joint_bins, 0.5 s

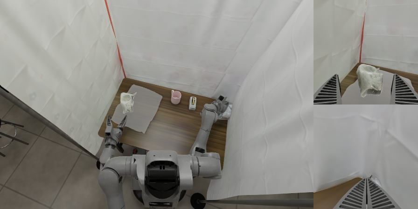R joints -63 4 16 -119 10 -70 -44, 551 -531 135, 49 -67 -56, -70 -68 20, 0. L joints 127 -9 -22 -145 -15 13 -22, 404 311 191, 98 -5 -21, -3 -99 11, 119. Camera -136 22 1375, 48 0 -88, 1 -100 0

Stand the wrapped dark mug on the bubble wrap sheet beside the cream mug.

117 126 127 118 129 129 132 0 128 128 128 128 128 128 128 254
